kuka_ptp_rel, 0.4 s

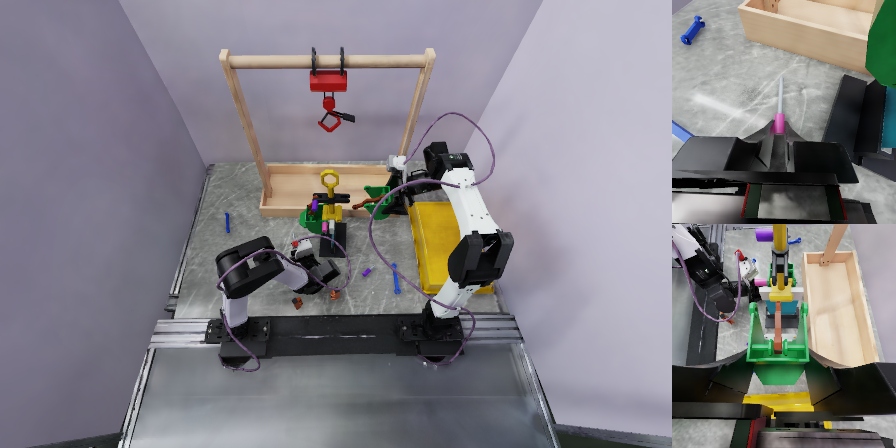R joints 3 98 96 -75 -61 -75, 329 -155 270, 6 88 -47, 100 -6 1, 70. L joints -62 108 36 4 -70 -67, 269 127 21, 89 34 -31, 35 -93 0, 16. Camera -184 0 968, 53 -1 -85, -1 -100 0

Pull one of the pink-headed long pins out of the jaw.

R: GRIP(28.8)
L: PTP_REL {A1 -0.25, A2 0.06, A3 0.32, A4 -0.95, A5 -0.09, A6 -0.69}
L: GRIP(0.0)
